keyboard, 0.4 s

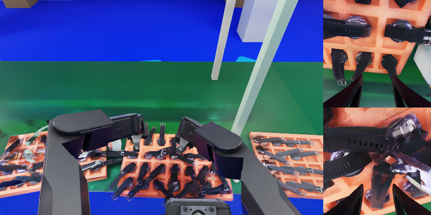R 112 874 589, -1 100 3, -89 -3 45, 44. L -116 804 591, 1 97 23, -100 3 -4, 45. Camera 917, -1 71 70, 100 1 0

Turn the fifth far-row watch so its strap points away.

R> a1 f1 s1 x2
